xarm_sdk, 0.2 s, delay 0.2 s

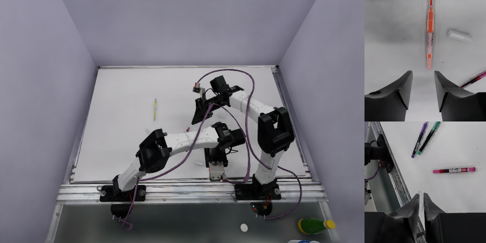R 300 -20 133, -12 83 -54, 55 -40 -73, 9. L 154 -105 78, -9 -2 -100, -3 100 -2, 36. Camera -167 45 951, 49 -1 -87, -1 -100 0
right.set_servo_cartesian([299.6, -19.5, 133.4, -126.5, -24.3, 24.9])
right.set_gripper_position(84)
left.set_servo_cartesian([154.0, -104.8, 77.8, -179.0, -5.1, -178.4])
left.set_gripper_position(354)

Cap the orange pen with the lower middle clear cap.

right.set_servo_cartesian([298.7, -20.4, 130.9, -126.7, -23.4, 24.6])
right.set_gripper_position(0)
left.set_servo_cartesian([150.5, -100.5, 77.3, -180.4, -5.1, -179.3])
left.set_gripper_position(355)
